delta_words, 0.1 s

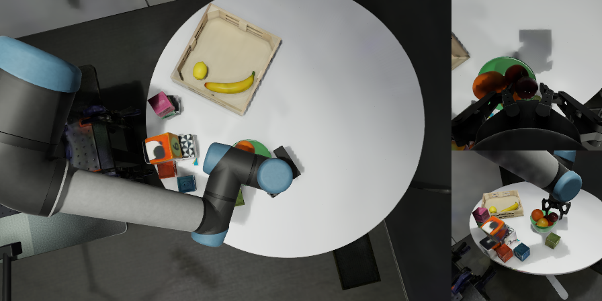R 110 885 -4, 0 100 0, 53 0 -85, 59. Camera 990, 0 100 8, 100 0 0

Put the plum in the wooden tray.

R left 1 down 3 away 2 tipaway 0 close 41
